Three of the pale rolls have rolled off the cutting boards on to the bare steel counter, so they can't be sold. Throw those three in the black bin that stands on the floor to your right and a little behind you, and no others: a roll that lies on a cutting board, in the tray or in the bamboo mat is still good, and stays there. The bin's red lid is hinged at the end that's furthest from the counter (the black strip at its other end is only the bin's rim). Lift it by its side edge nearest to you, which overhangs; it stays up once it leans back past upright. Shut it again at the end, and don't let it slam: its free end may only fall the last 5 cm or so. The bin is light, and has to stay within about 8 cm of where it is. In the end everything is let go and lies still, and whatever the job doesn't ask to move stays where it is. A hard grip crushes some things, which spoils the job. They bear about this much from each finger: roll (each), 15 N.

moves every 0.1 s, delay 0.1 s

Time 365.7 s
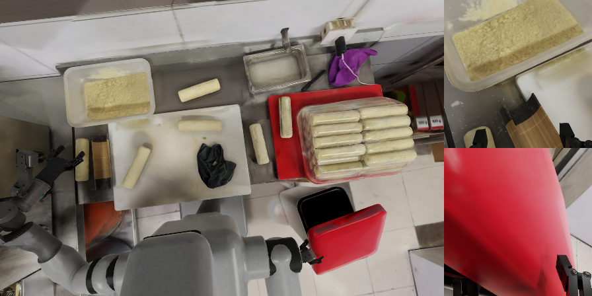C585 R622765151590538521537457418073e556662127 L368694269522560577596499473072e382694157

R506476469509509501500
R506478468508510500500
R507479466508511499500
R507481466507510498500
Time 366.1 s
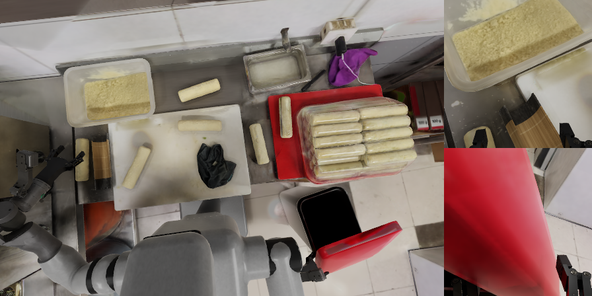C585 R625757139592536513525469408073e557655126 L368694269522560577596499473072e382694157

R507482466506508498500
R508484464505506499500e486491496
R509485463503505499500e482492496
R511485459501504498500
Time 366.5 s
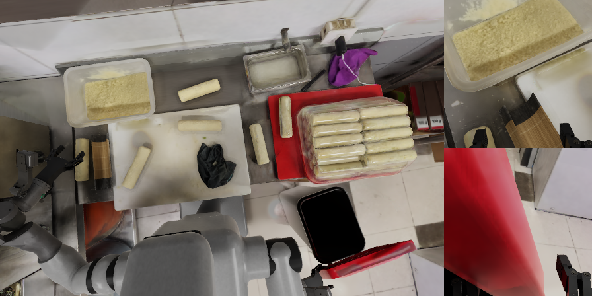C585 R628751127594534508516477404073e556651125 L368694269522560577596499473072e382694157

R512488460
R512490462
R512492462498499500500e485504498
R509496474e485504499
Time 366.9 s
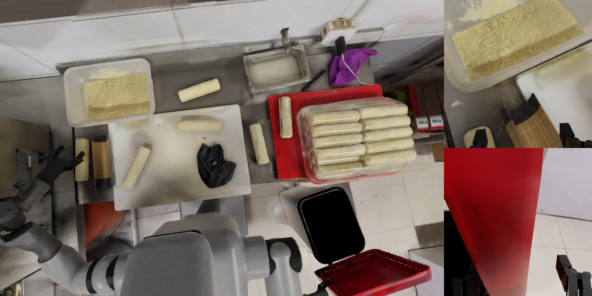C585 R633748113594534509518477404073e552651124 L368694269522560577596499473072e382694157

R505496483
R506500485501501501500
R508501477501501503500
R507499477
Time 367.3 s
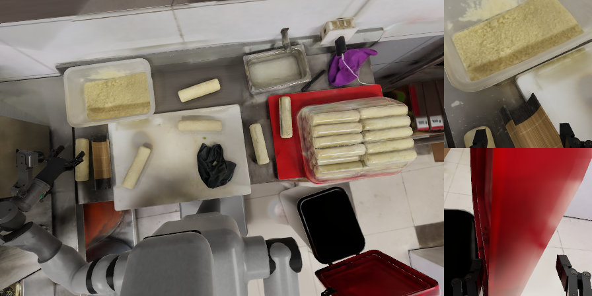C585 R635747105593536508517478404073e549653124 L368694269522560577596499473072e382694157

R505499484
R494501491
R485501493
R481499493
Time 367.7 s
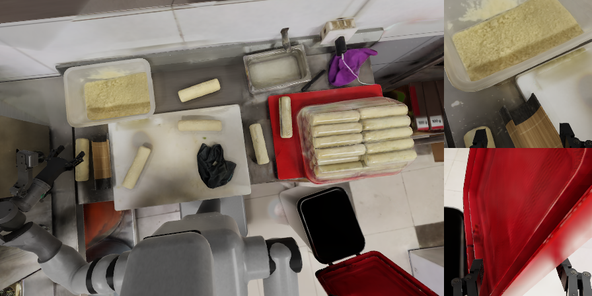C585 R634747100593536507516477404073e548654124 L368694269522560577596499473072e382694157

R483497495
R485495496
R488495497
R490497497
